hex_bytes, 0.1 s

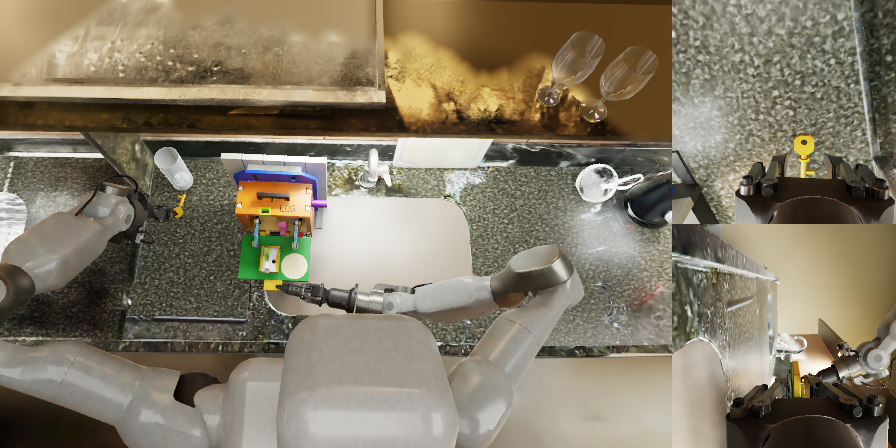R -122 1119 227, -98 1 18, -1 -100 -1, 20. L -436 1151 438, 10 94 32, -96 1 27, 43. Camera 1217, 1 94 33, 100 -1 0

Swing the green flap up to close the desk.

7FF7FD816800800800C75800800800800800800854
